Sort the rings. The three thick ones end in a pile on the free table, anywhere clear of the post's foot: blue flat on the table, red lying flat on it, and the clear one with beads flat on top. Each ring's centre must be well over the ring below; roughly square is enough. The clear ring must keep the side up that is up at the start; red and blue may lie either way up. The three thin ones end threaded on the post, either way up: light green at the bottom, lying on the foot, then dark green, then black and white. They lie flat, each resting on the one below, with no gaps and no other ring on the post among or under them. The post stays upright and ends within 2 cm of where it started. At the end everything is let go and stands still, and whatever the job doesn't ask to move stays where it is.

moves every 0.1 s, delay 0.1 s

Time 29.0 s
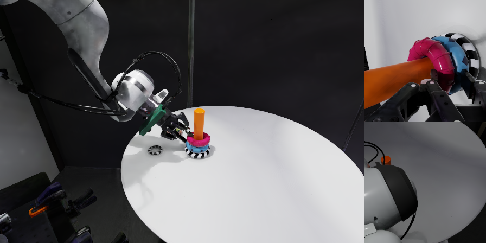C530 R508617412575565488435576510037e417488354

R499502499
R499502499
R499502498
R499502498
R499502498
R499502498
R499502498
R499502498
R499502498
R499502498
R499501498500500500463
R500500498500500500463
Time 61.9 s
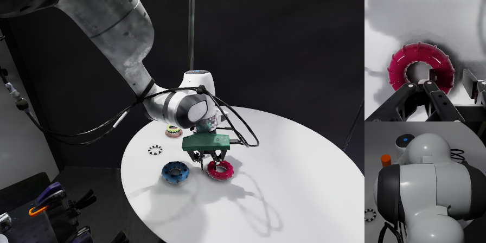C530 R525630381515599498402516516042e442493328

R505502503499500498460
R503499502499500499462
R500497500500501499470
R499497499500501500471
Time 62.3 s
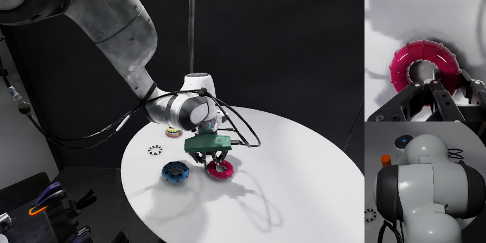C530 R527631382517598497403517515030e443495330

R499498498500501500471
R499498498
R498498498
R498498499
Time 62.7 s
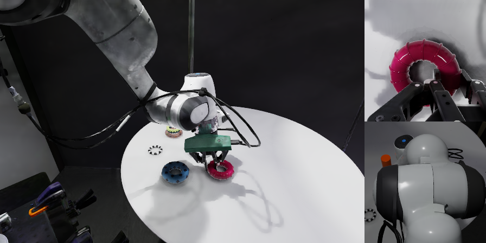C530 R527631382517598497403517515030e442494330

R498498499
R498489499
R498481498
R492469498
R484461497
R467464495
R452470494499500503490
